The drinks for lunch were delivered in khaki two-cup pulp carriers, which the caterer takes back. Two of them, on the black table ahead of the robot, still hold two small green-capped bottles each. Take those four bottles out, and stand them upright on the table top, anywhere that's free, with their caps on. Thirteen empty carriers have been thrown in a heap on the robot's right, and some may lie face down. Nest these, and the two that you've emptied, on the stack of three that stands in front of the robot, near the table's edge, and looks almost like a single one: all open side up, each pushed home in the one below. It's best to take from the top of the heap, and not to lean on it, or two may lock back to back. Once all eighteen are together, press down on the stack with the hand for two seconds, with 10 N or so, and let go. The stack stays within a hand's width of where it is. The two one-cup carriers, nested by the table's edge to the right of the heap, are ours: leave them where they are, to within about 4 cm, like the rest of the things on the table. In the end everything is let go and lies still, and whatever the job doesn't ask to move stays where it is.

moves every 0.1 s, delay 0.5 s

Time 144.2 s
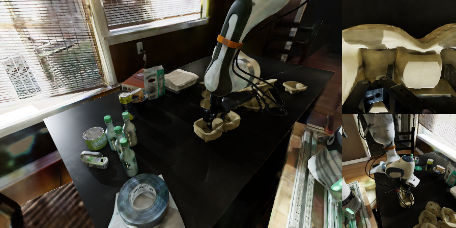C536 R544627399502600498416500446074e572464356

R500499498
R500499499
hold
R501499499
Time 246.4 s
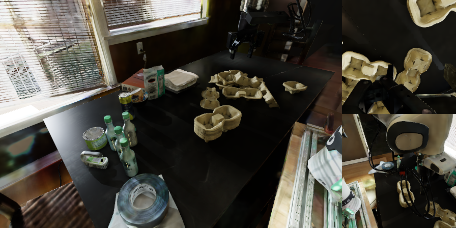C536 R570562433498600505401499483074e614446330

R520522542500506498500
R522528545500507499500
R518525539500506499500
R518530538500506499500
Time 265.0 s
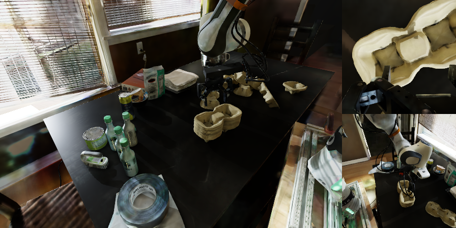C536 R542604408514597483401513494083e582456351

R503501531507525485500
R503501531508525485500
R503501532508525485500
R503501532509525485500
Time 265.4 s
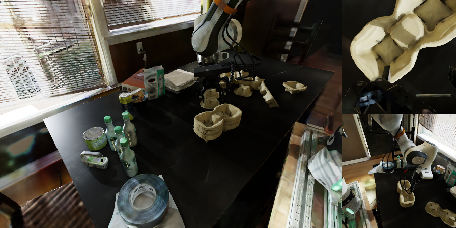C536 R541605415519597483404522520083e578460354

R503501532509525486500
R503500531509525486500
R503500531509525486500
R502500531509526486500
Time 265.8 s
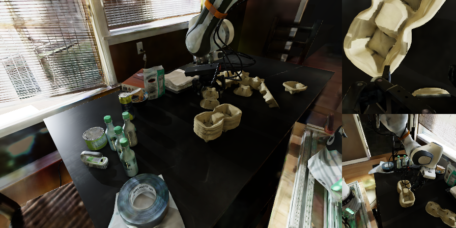C536 R540606423523596484415528545083e573464357

R501500531510526486500
R500500530510526487500
R500500529510526487500
R499500529510526488500
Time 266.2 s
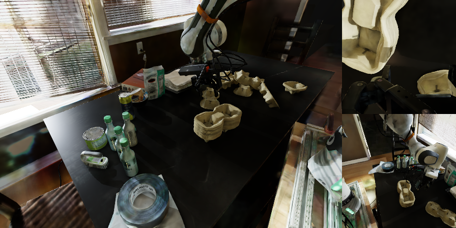C536 R540607431528595486432530567083e568469359

R499500529510526488500
R498500529511526488500
R498500529511526488500
R498500529512525488500
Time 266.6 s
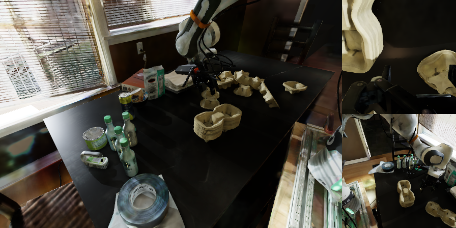C536 R540608439533594487453528584083e563475362

R498499529511524489500
R498498522509518491500
R499498520508517491500
R499497517507516492500
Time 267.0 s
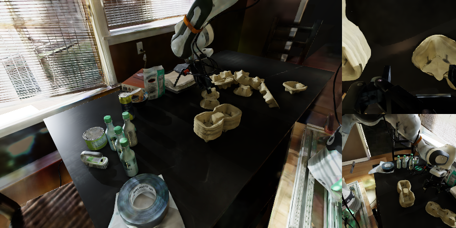C536 R539609446537592488478521595083e558482364

R499496516507515492500
R500496514506513493500
R500495513506512493500
R500495512505512493500
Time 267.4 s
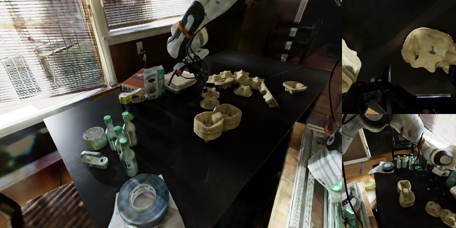C536 R538610452540591489496513599083e555488366

R500495512505511493500
R500495512505510494500
R501495509504508495500
R502495506502506496500
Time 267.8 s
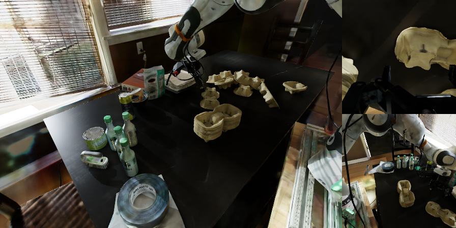C536 R537611456543590490509507599083e553492368

R502494503501504496500
R502494502501504496500
R502493502501504497500
R503493502501503497500
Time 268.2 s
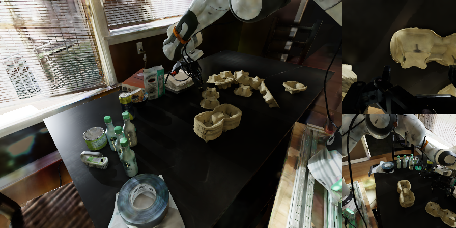C536 R537611459545589491518502598083e552496369

R502494502500502497500
R501496501
hold
hold
